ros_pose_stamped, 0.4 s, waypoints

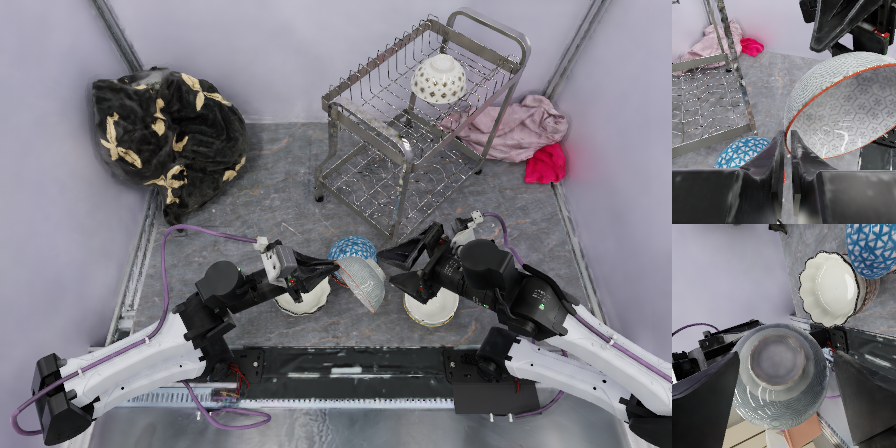R 134 -72 263, 58 71 -40, -20 -34 -92, 77. L 138 41 262, 37 -92 10, -93 -37 -1, 4. Camera -170 9 954, 50 3 -87, 1 -100 -3
right_pose: {position: {x: 0.1336, y: -0.0715, z: 0.2631}, orientation: {x: -0.795, y: 0.257, z: -0.200, w: 0.512}}
right_gripper: {position: 0.0770}
left_pose: {position: {x: 0.1376, y: 0.0407, z: 0.2620}, orientation: {x: 0.552, y: -0.380, z: 0.618, w: 0.412}}
left_gripper: {position: 0.0041}

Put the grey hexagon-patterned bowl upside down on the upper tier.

right_pose: {position: {x: 0.1379, y: -0.0432, z: 0.2602}, orientation: {x: -0.776, y: 0.279, z: -0.232, w: 0.517}}
right_gripper: {position: 0.0776}
left_pose: {position: {x: 0.1380, y: 0.0400, z: 0.2611}, orientation: {x: 0.553, y: -0.377, z: 0.620, w: 0.410}}
left_gripper: {position: 0.0000}
